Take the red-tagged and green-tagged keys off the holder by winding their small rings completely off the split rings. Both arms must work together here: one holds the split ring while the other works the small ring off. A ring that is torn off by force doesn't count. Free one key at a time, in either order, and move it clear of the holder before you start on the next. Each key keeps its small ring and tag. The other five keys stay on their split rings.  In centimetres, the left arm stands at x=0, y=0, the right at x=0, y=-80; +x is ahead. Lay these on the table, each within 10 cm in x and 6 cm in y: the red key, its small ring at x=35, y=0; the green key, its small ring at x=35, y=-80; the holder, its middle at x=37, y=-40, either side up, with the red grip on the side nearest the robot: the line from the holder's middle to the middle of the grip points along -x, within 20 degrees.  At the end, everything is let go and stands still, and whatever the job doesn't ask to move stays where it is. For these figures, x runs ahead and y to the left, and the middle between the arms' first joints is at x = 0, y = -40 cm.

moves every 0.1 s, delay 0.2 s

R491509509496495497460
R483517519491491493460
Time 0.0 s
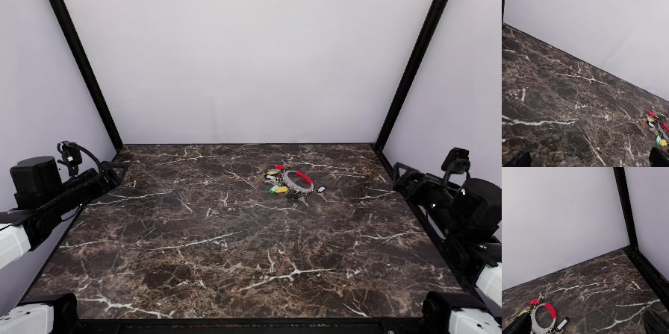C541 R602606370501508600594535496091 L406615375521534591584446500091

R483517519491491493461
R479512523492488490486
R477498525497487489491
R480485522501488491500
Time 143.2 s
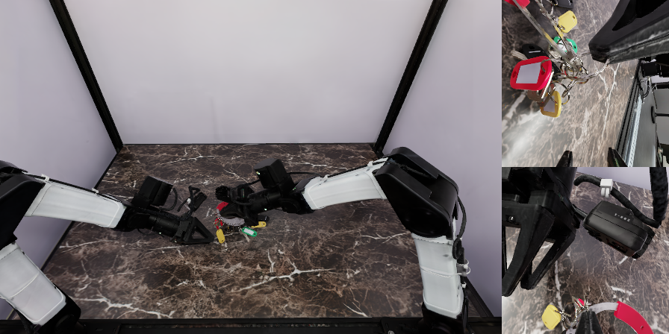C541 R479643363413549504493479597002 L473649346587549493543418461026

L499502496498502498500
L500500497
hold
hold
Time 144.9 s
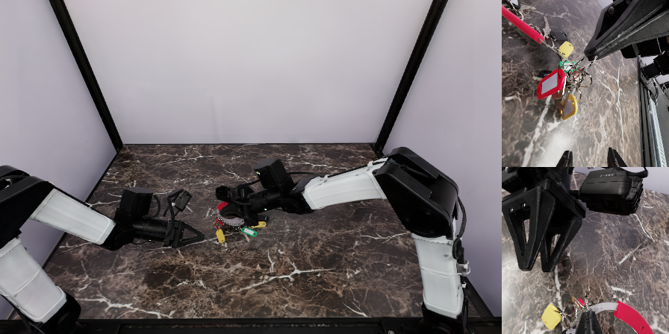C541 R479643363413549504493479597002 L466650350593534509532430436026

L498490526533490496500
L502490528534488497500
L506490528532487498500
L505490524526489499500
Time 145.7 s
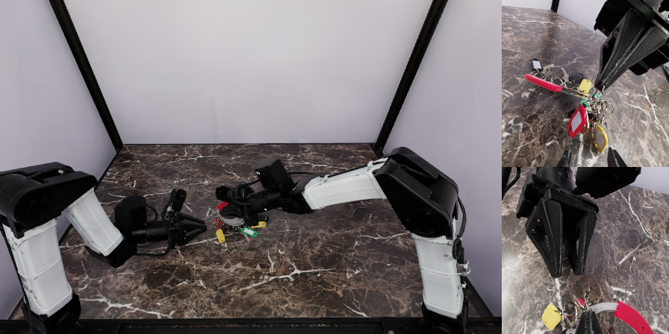C541 R479643363413549504493479597002 L467649360593520531537465414026

L507494516513490501500
L506493517513490500500
L505493516511491500500
L504491515509493499500
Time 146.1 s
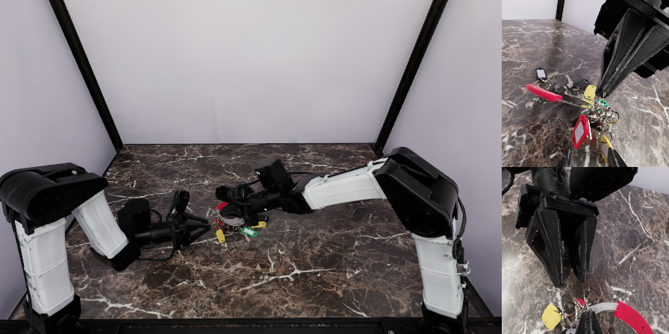C541 R479643363413549504493479597002 L469650360592519535540471413026

L503489514508494499500
L503489512507494498500
L502490511505495499500
L502491510505495499500
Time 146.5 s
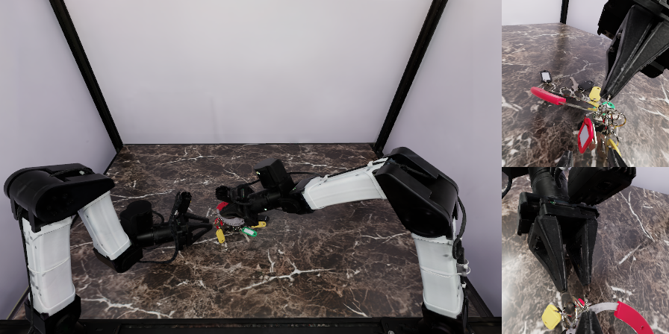C541 R479643363413549504493479597002 L470651362590519539542475413026

L501492509504496499500
L501493507503497499500
L501495503
L500497501
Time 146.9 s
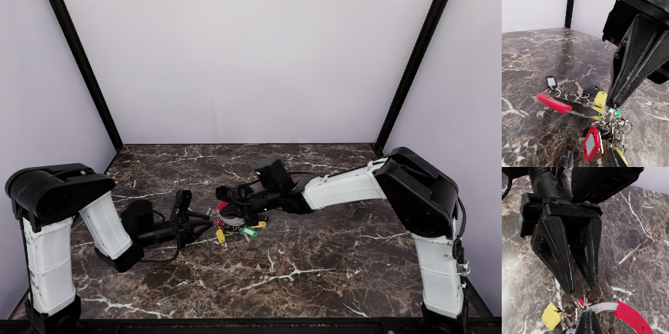C541 R479643363413549504493479597002 L470649364589517542545478414026

L500498500
hold
hold
hold
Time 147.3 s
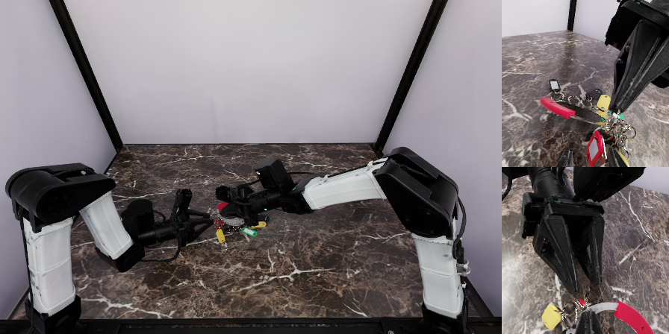C541 R479643363413549504493479597002 L470649365589516543546479414026

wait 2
L503499501
L506499503499500501500
L508499503497500500500
L508500502495500500500
L507503499488497498500
L505505496481495497500
L505505494476493494500
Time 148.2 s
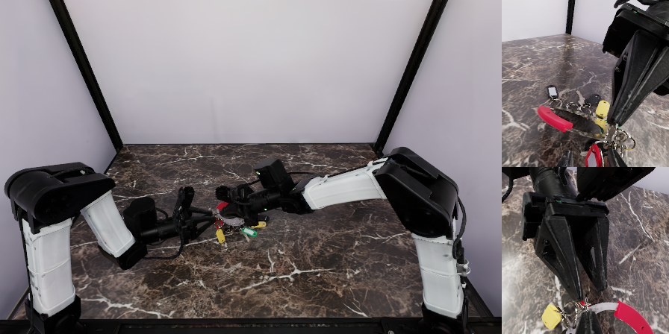C541 R479643363413549504493479597002 L472647365589515543545479413026

L503505493473491492500
L500507495478493494500
L498511496483494497500
L495512497488496499500
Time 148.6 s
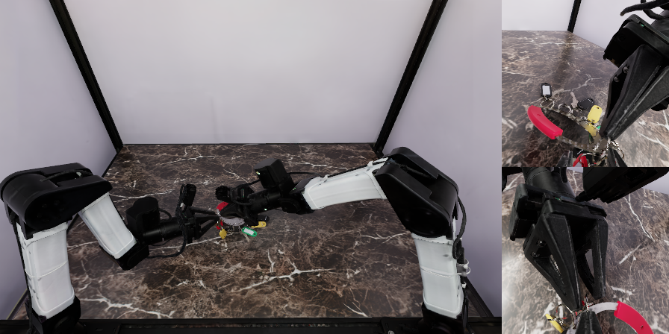C541 R479643363413549504493479597002 L475646364588515544547464419026

L495511496491497501500
L496511495493498501500
L496511495494499502500
L497509496495499501500
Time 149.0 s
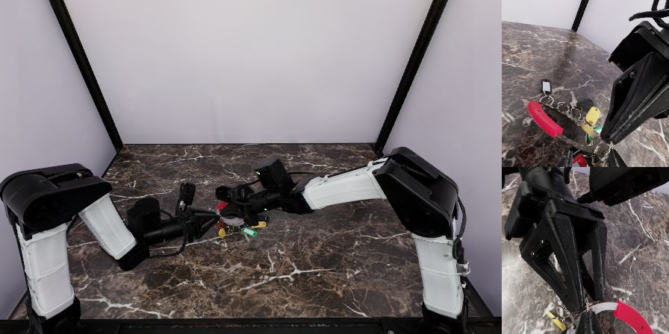C541 R479643363413549504493479597002 L475646364587516546548457424026

L499506497496500501500
L500503498
L500502499
hold
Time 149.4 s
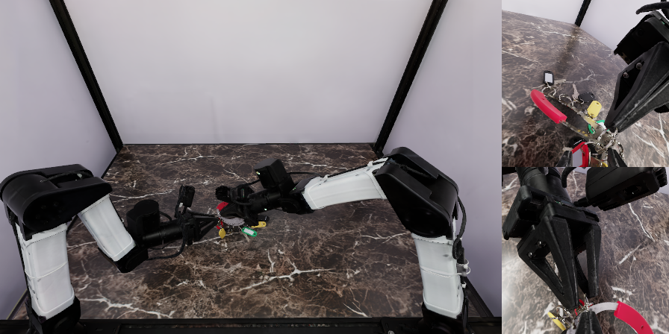C541 R479643363413549504493479597002 L474648363587519546549454426026

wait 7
L502499501
L504499502
L506500503
L508500504
L508499505
L507499506
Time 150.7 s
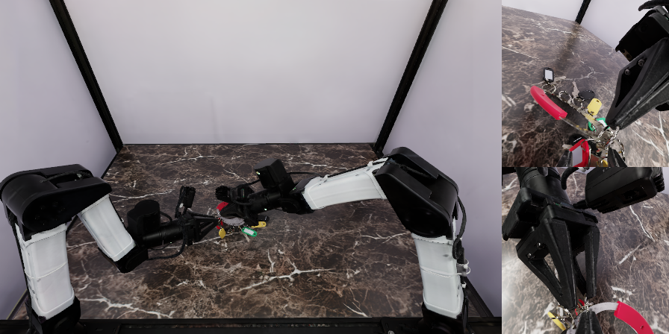C541 R479643363413549504493479597002 L474649363587520545549453427026

L505500506
L504501505
L504501505
L503501504
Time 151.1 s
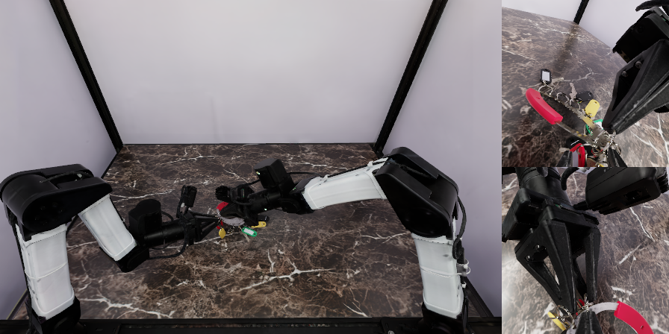C541 R479643363413549504493479597002 L475648363587520545549453426026

L502503502
L500505501
L500505500
L500503500
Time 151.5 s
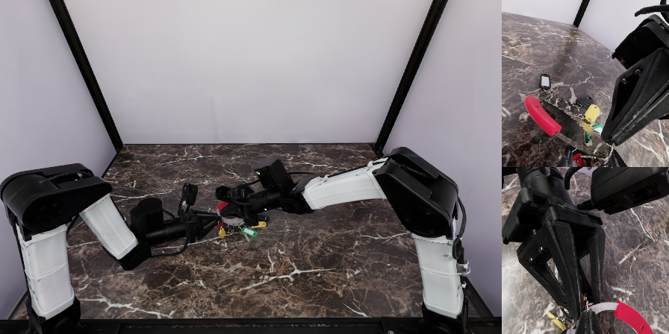C541 R479643363413549504493479597002 L476647364587518546549454426026

hold
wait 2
L500501500500500500495
L500501500500500500495
L500501500500500500495
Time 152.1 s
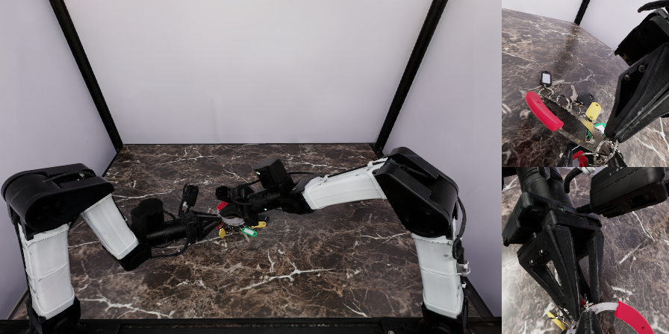C541 R479643363413549504493479597002 L476648364587519546549453426025

L499500501500499500495
R499498499 L499499501501499500495
R499498499 L499499501501500500495
R499498499 L499499500501500500495
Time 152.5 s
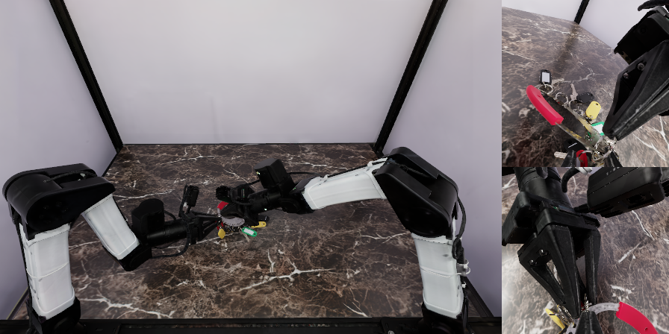C541 R479643363413549505493479598002 L476649364587520545549453426020

R499498499 L499499500500500500495
R499498499 L499499501500500500509
R499498499
R499498499
